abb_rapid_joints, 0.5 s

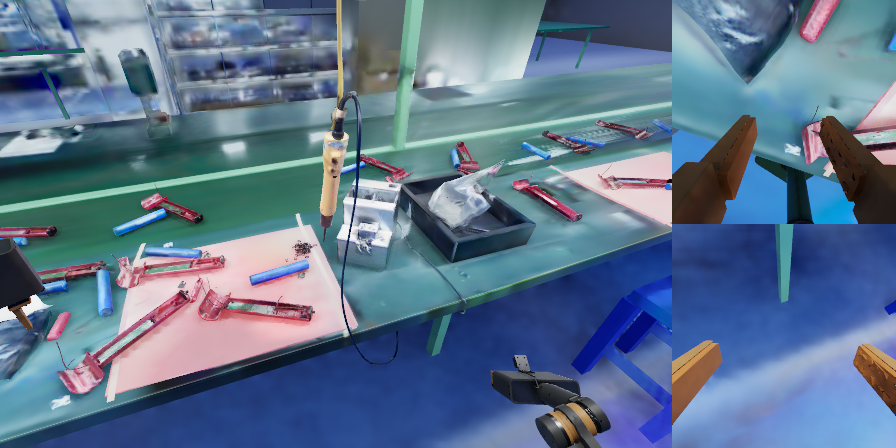R joints 116 -88 74 75 -9 -50 -157, 571 -438 -232, 66 -3 -75, -4 -100 1, 72. L joints -73 39 77 -112 -117 60 -71, 472 542 105, 0 1 -100, 68 -74 -1, 35. Base. Head 0 36. Camera 141 2 556, 81 0 -59, -1 -100 -1
T_ROB_R: MoveAbsJ [115.8,-88.1,74.4,75.4,-9.5,-49.7,-157.4], vmax, fine, tool0;
T_ROB_R: g_MoveTo 72.0;
T_ROB_L: MoveAbsJ [-72.7,39.1,77.4,-111.6,-117.1,60.2,-71.1], vmax, fine, tool0;
T_ROB_L: g_MoveTo 34.6;
Set_base [0.0,0.0,0.0];
Set_head [0.0,36.0];

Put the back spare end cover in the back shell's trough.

T_ROB_L: g_MoveTo 33.2;
Set_base [20.0,-14.6,-2.1];
